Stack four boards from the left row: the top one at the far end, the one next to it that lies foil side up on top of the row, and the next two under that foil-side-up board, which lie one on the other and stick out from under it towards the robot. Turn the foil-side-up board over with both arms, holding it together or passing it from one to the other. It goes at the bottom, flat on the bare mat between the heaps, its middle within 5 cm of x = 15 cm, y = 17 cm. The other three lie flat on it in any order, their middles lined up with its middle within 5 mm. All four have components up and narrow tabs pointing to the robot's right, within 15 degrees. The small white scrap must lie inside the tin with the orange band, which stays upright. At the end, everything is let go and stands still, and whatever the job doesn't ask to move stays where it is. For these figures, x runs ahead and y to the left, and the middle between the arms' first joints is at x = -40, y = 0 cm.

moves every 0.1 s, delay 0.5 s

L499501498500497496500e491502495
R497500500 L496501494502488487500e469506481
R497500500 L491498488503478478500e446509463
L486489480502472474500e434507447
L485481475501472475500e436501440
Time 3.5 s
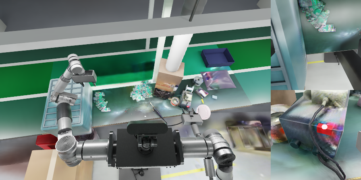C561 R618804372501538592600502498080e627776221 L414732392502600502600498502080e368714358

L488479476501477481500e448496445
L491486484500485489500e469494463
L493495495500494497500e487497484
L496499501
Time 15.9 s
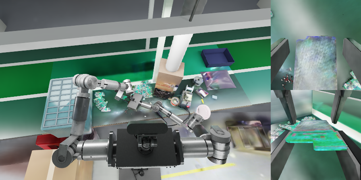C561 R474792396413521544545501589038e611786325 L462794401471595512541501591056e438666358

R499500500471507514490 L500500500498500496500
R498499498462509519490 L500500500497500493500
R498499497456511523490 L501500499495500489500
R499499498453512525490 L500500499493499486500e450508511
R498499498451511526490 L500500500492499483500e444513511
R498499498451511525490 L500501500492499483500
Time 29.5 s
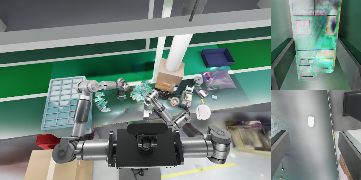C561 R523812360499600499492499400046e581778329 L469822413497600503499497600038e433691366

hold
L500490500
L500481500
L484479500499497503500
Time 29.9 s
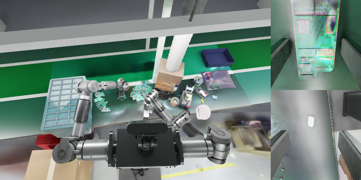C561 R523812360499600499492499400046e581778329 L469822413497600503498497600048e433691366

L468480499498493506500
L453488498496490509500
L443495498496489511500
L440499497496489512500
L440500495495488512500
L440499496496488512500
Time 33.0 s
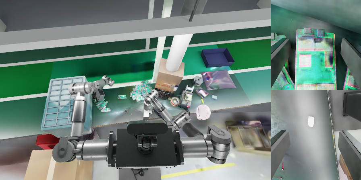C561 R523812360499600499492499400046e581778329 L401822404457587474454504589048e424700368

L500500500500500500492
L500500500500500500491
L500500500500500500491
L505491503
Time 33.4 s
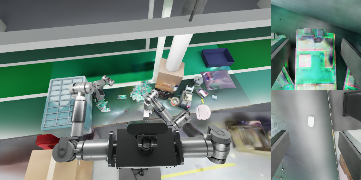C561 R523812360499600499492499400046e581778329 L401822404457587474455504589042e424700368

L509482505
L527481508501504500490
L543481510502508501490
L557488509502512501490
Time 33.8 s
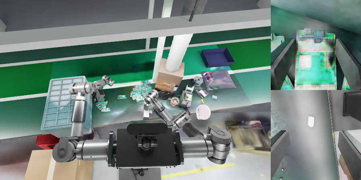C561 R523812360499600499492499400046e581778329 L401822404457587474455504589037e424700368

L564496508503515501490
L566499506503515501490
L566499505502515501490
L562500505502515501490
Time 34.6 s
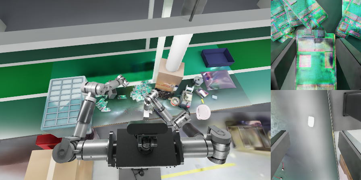C561 R523812360499600499492499400046e581778329 L434813410451587489476499597037e445697363

L510521498
L503518498
L501513498
L501507499e494507502
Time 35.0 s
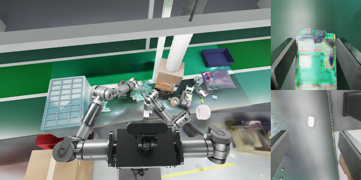C561 R523812360499600499492499400046e581778329 L455813413449586501494495600037e457703358

L501502499e494503503
L501502497
hold
hold
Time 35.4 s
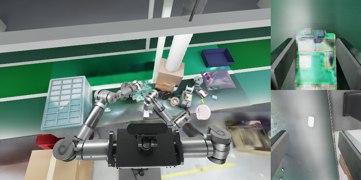C561 R523812360499600499492499400046e581778329 L460820413449586502497495600037e460712356

hold
hold
L500499500
L500499500
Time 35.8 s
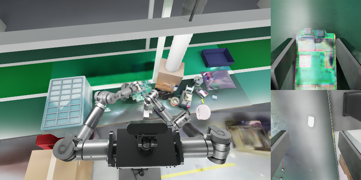C561 R523812360499600499492499400046e581778329 L460821412449586503498496600037e459714356

hold
hold
L500499500500500500514
L500499500500500500514
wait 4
L500492500
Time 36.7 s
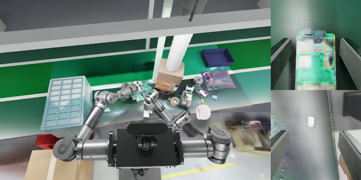C561 R523812360499600499492499400046e581778329 L460820412449586503498496600048e459714357

L500485500
L487483504499503495500e467465518
L474485507498505490500e444453525
L458490509497505485500
L449494512497507483500
L445495511496507483500
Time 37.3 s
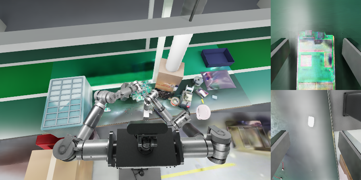C561 R523812360499600499492499400046e581778329 L460818412449586503498496600050e456710358

L446497511496506482500
L450499510496505483500
L455499509497504485500
L465501506498503488500
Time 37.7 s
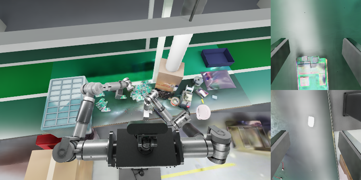C561 R523812360499600499492499400046e581778329 L449815415465594504506498600050e434695365

L472504504498502491500
L486508502499501496500
L495510500
L499506499
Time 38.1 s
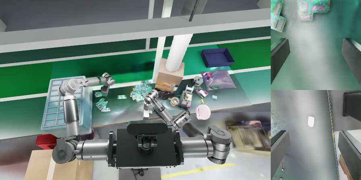C561 R523812360499600499492499400046e581778329 L429813419490599502519500598050e401690366

L500502500
hold
hold
hold
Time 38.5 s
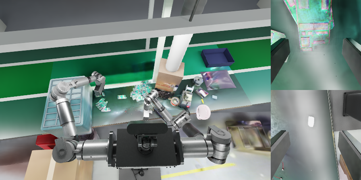C561 R523812360499600499492499400046e581778329 L420815421501600500522500598050e387694364

L502506499500499500500
L502511499
L502513499
L501513499499499500500
L500509499
L500506500
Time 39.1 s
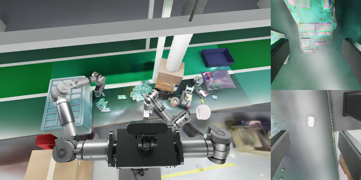C561 R523812360499600499492499400046e581778329 L420817420501600500522500598050e387695364

L500503500
hold
hold
hold
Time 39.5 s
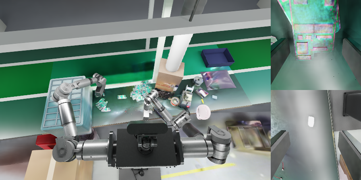C561 R523812360499600499492499400046e581778329 L420821421501600500520500598050e389698364

L500500500500500500484
L500500499500500500484
L500500499500500500495
hold
hold
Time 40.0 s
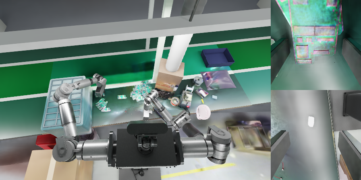C561 R523812360499600499492499400046e581778329 L420822420501600499520501598050e389699365

hold
L500490500500500500506
L500480501
L515476499501498500500
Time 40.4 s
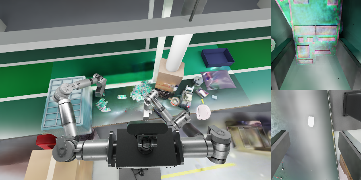C561 R523812360499600499492499400046e581778329 L420822420501600499520501598038e389699365

L529476497501496500500
L547485494500496500500
L561496492500494500500
L566500490500494500500
L566501489500494500500
L561501491500495500500e551499501
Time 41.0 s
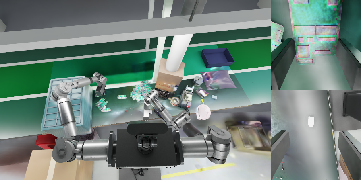C561 R523812360499600499492499400046e581778329 L424816420500600499517501598038e391694365

L556501491500496500500e549500499
L544503493501496501500
L536506494501497501500
L520513497
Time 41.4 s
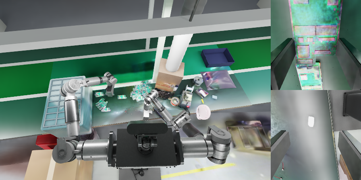C561 R523812360499600499492499400046e581778329 L449813416501600499507501600038e406691367

L509519498
L503517498
L500512499
L500506499
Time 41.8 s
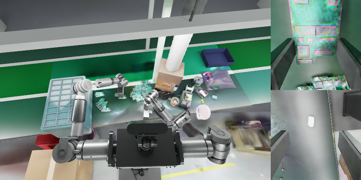C561 R523812360499600499492499400046e581778329 L470813414501600500499500600038e424692367

hold
hold
hold
L500500500500500500514
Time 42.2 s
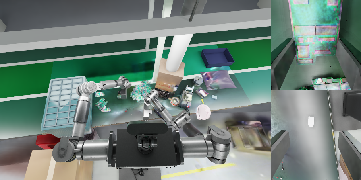C561 R523812360499600499492499400046e581778329 L474820413501600500497500600038e429697367

L500500500500500500509
hold
hold
hold
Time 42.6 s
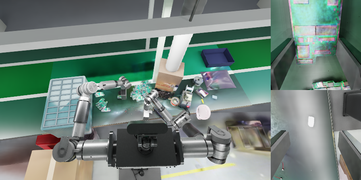C561 R523812360499600499492499400046e581778329 L474821413501600499497501600038e429698367

hold
hold
L500491500
L500483500
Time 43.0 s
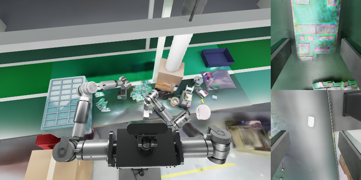C561 R523812360499600499492499400046e581778329 L474821413501600499497501600047e429697367

L491472501
L481464501
L465472503
L453483503
L455489502
L464491502
L476494501
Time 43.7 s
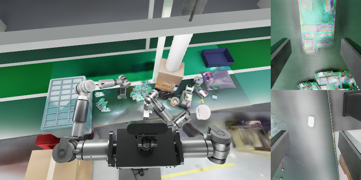C561 R523812360499600499492499400046e581778329 L472813412500600500499500600047e426691367

L485496501
L493498500
L498499500
hold
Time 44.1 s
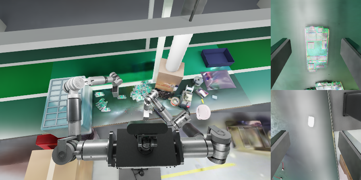C561 R523812360499600499492499400046e581778329 L456806412500600499498501600047e412682366

hold
R501506501500501500477
R502512501500502500477
R503517501500502499492
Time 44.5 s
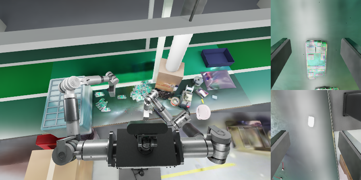C561 R523812360499600499492499400046e581778329 L450805412500600499498501600047e407680365

R503521502
R503516501499502499500
R503511500
R501505500
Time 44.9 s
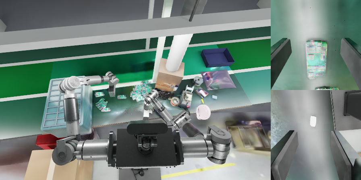C561 R523813361499600500491499400028e582779329 L450805412500600499498501600047e407680365

hold
hold
hold
R500501499
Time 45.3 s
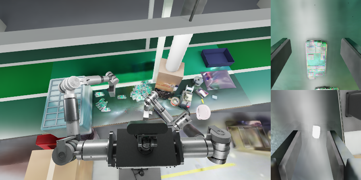C561 R524820362500600499489499401024e584780327 L450805412500600500498501600047e407680365

R500502498
R501502498
R501502499
R500502500
R500502500
R500502500
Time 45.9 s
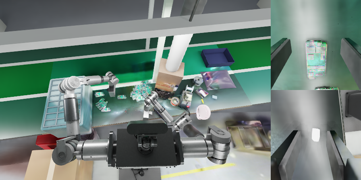C561 R524821362500600499488499401023e584781326 L450805412500600499498501600047e407680365

R500502500
hold
R500502499
R500502499
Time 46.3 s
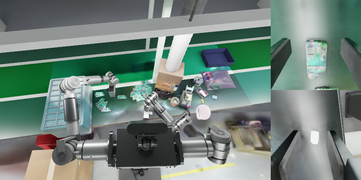C561 R524822362500600499488499401023e584781326 L450805412500600499498501600047e407680365

R500502500
hold
R500502500e504500503
R500502500e505500502
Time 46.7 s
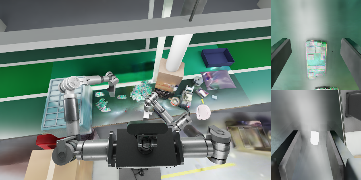C561 R524822362500600499488499401023e584781326 L450805412500600499498501600047e407680365

R500500500
R500500500
hold
R500500500
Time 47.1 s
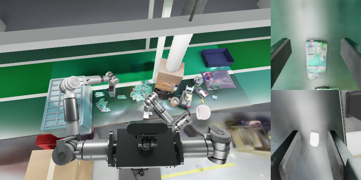C561 R524823362500600499488499401023e585782325 L450805412500600500498501600047e407680365

R501498500
hold
R500500500500500500483
R500500500500500500483
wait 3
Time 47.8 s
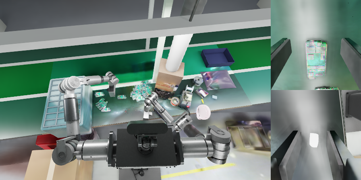C561 R524823361500600499488499401023e585781326 L450805412500600500498501600047e407680365

hold
R500500500500500500506
hold
hold
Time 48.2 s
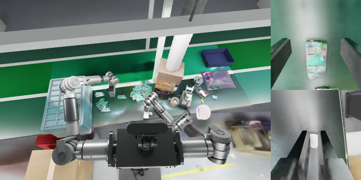C561 R524823361500600499488499401007e585781326 L450804412500600500498501600047e407680365

hold
R501491500
R502481500
R504465501501499500500
R506452502501498500500
R514461507503488498500
R522473510505479496500
R532485513506474494500
R536493515507469493500
R539496515507469493500
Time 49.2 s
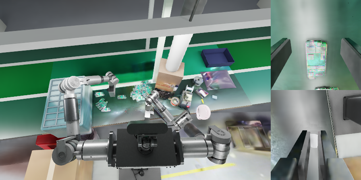C561 R527814360502600498489498401007e586779330 L450804412500600500498501600047e407680365

R539496515507469493500
R539497515508469492500
R540497515508469492500
R540496515507469492500
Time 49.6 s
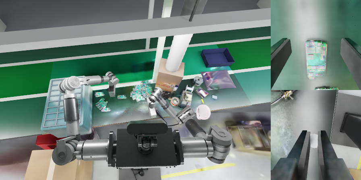C561 R536803364506600506525505403007e592774339 L450804412500600500498501600047e407680365

R540496515507469493500
R541496515507469493500e555493493
R542496515507469492500e555496485
R542498517506475494500
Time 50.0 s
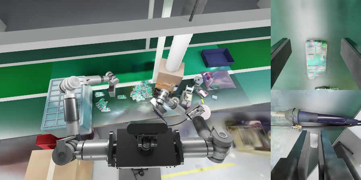C561 R552801370509597521569509429007e610770345 L450804412500600500498501600047e407680365

R546501520505480495500
R548504525503489496500e549497470
R549506528501497498500e537503468
R539508522
